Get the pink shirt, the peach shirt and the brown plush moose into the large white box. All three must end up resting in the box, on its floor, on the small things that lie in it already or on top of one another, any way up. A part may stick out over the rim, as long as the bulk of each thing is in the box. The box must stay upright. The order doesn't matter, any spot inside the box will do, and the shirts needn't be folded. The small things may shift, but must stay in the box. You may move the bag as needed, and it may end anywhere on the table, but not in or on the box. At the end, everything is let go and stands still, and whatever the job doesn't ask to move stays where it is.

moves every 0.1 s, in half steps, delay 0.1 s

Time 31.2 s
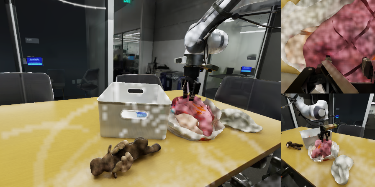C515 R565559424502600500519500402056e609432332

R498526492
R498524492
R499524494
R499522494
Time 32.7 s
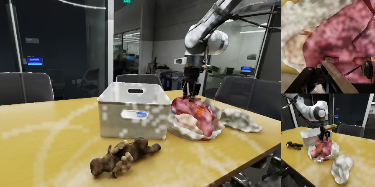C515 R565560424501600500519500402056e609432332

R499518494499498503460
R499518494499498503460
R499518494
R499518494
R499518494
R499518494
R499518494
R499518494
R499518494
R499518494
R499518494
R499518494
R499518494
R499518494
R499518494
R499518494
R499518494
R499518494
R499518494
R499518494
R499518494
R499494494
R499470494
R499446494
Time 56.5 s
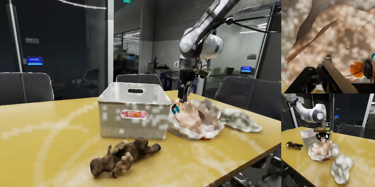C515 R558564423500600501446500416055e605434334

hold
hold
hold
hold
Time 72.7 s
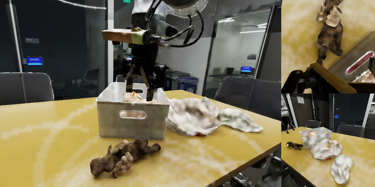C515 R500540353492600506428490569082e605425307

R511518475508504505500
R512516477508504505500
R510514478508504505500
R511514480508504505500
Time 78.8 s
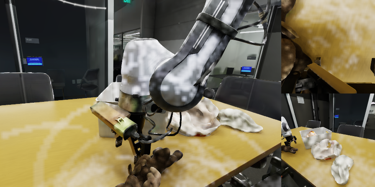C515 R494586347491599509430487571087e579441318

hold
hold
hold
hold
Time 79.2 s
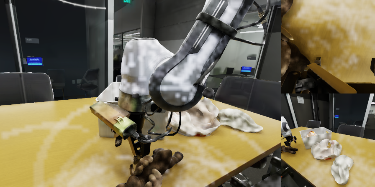C515 R493586347491599509430487570087e579441318

hold
hold
R502462499
R502424499
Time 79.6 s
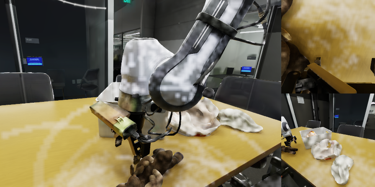C515 R493585348491599509430487570087e580440317

R505382497
R512352493
R533346474495496496500
R555352456494490497500
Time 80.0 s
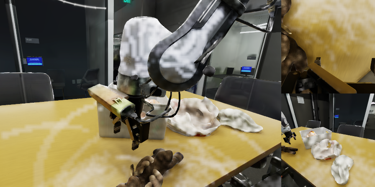C515 R491568349490599512431484571087e588434313

R577390438494488497500
R597428429494486497500
R602458429495488496500
R586478445495490496500
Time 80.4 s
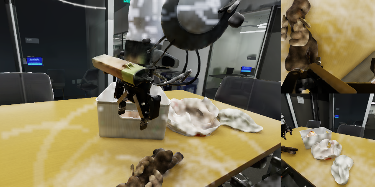C515 R499554342489599511427485567087e600427307

R576484451495492496500
R565488457494494497500
R559490458494494497500
R552490462494494497500
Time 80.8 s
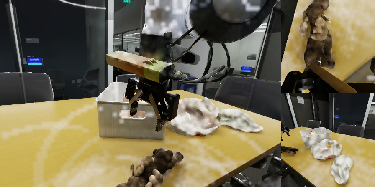C515 R507552337490599511426485566087e608424303

R547490465495494499500
R540490469495494499500
R537492472495496499500
R534492471496496498500
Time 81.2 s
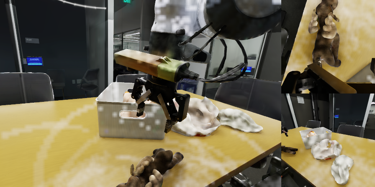C515 R511551334490599510425486565087e612423300

R532494472496496498500
R531494470496496498500
R527496475495496499500
R523496480495498499500
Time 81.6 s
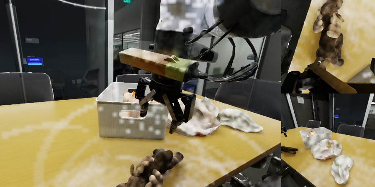C515 R513551332490599510424485564087e615423299

R520496483495498499500
R517498485495498499500
R514498485495496499500
R514498485495496499500
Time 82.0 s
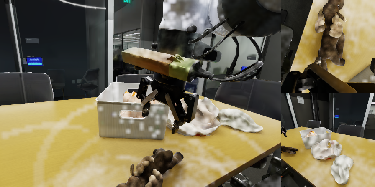C515 R514551331489599510425486564087e616422298

R513498487
R510498494
R508498498
R504500502
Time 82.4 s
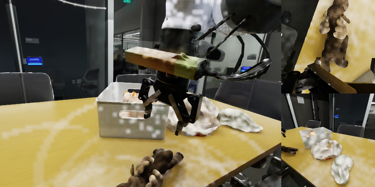C515 R515550329490599508423487563087e617422298

R500500504
R499502505
R498502504
hold
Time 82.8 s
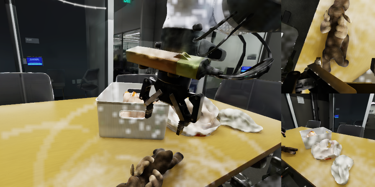C515 R516550330490599508423487563087e618422298

hold
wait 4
R491530501498500497500
R486560499496500493500
R481578499495500491500
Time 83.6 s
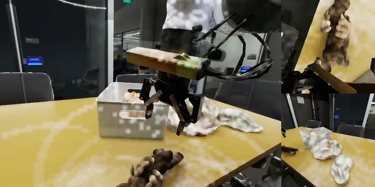C515 R516552329491599507423489563087e615423299

R473594502493500492500
R465602504494500494500
R466596506495500496500
R467594508498500497500
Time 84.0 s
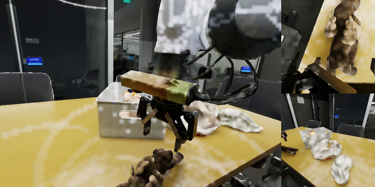C515 R515565329496600503423495564087e605425304

R470584508
R475574508502498499500
R478552510
R481544511
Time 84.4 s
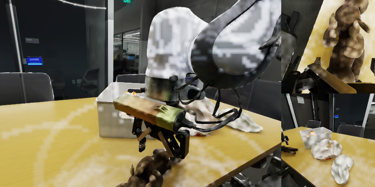C515 R513576328499600500422499563087e596429308

R484538512
R485534511
R488530512
R488526512
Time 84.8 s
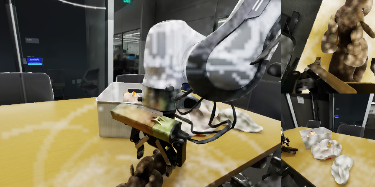C515 R512580328499600500422499563087e592431310

R488524514
R488526512
R488526512
R488526512
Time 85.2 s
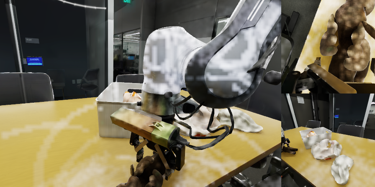C515 R512583328499600500422499563087e589432312

R489520509
R489514509
R489510509
R489508509505502504500
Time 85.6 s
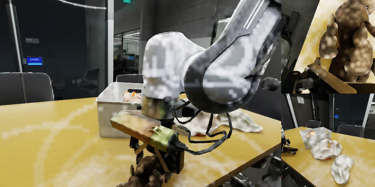C515 R512585329499600500422499563087e588433312

R489506509505502504500
R492506507
R495504503
R497502499
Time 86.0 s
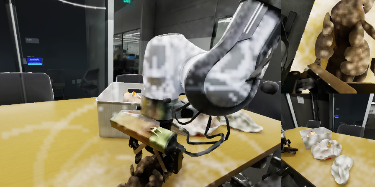C515 R511585330497600502423497563087e587433313

hold
hold
hold
hold
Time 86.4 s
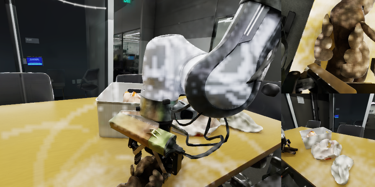C515 R511586330497600502423496563087e587434312

hold
R500500500500500500460
R500500500500500500460
R500500500500500500460
R500500500500500500460
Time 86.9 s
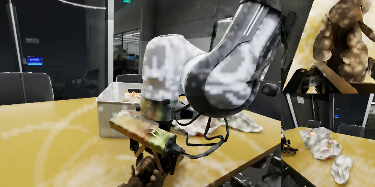C515 R511585330497600502423496563064e587434312

R502500499499500498460
R503500498499500498460
R503500498499500498460
hold
